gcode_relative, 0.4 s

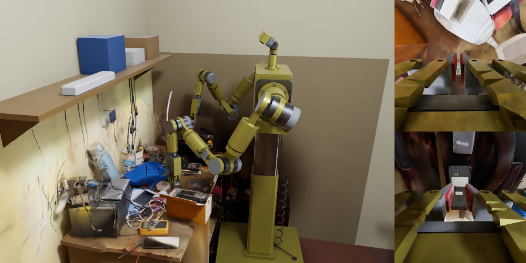R 453 -305 194, 17 -1 -98, 7 100 0, 23. L 457 253 47, -1 -2 -100, 62 -79 1, 6. Camera 126 1768 928, 13 -93 -34, -99 -14 0

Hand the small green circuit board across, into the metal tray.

T1 G91 G1 X0.0 Y0.0 Z0.0 A0.0 B0.0 C0.0 S22.3
T2 G91 G1 X-0.8 Y-38.4 Z69.9 A-7.3 B3.7 C17.4 S1.8
